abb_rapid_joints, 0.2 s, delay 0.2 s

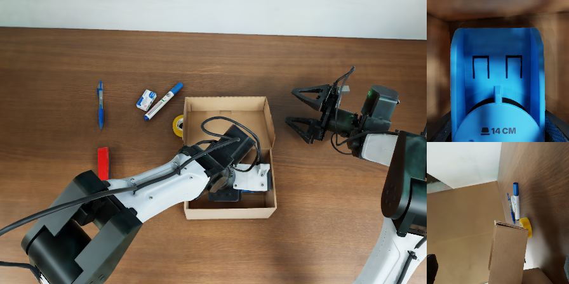R joints -13 129 67 26 -77 65, 473 -187 91, 40 91 -13, -21 -5 -98, 98. L joints -42 113 69 -24 5 48, 308 -49 24, 21 -31 -93, -98 -3 -21, 55. Camera 58 6 811, 40 -1 -91, 3 -100 2
T_ROB_R: MoveAbsJ [-13.4,128.5,67.5,25.8,-76.7,64.9], vmax, fine, tool0;
T_ROB_R: g_MoveTo 97.8;
T_ROB_L: MoveAbsJ [-42.1,112.9,68.5,-24.0,4.8,47.9], vmax, fine, tool0;
T_ROB_L: g_MoveTo 55.1;

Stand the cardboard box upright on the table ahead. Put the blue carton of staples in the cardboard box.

T_ROB_R: MoveAbsJ [-13.4,128.5,67.5,25.7,-76.7,64.6], vmax, fine, tool0;
T_ROB_R: g_MoveTo 98.2;
T_ROB_L: MoveAbsJ [-42.1,112.4,68.9,-24.3,4.8,47.9], vmax, fine, tool0;
T_ROB_L: g_MoveTo 65.1;
